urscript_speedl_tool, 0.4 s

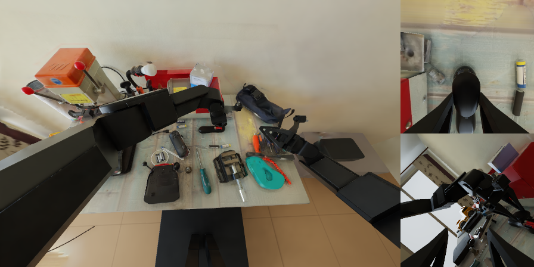R 251 410 249, -90 -23 37, 8 74 66, 49. L 105 525 360, 29 96 2, 8 0 -100, 33. Base. Camera 594, 1 87 49, 100 -1 0

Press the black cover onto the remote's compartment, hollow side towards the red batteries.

speedl(in_tool([-0.002, 0.002, 0.000, 0.00, 0.00, 0.01]), a=5) # right
rq_move(128) # right
speedl(in_tool([-0.005, -0.009, 0.023, 0.01, 0.00, 0.00]), a=5) # left
rq_move(184) # left
set_base([0.000, 0.000, 0.000])
